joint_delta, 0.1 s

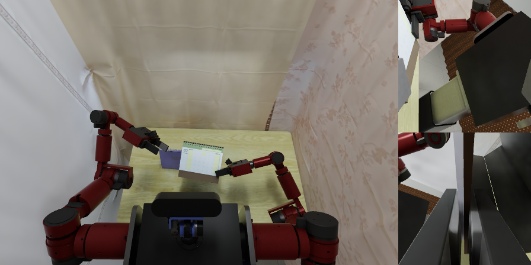R joints 130 -85 65 76 -86 81 -7, 308 -110 247, -17 96 -22, 53 -9 -84, 4. L joints -138 -99 94 -77 -97 114 2, 363 144 382, -54 -84 -10, -57 28 78, 78. Camera -97 -36 1229, 54 1 -84, 0 -100 -1

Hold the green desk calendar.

R549528515497568543586496 L500500500500500500500501
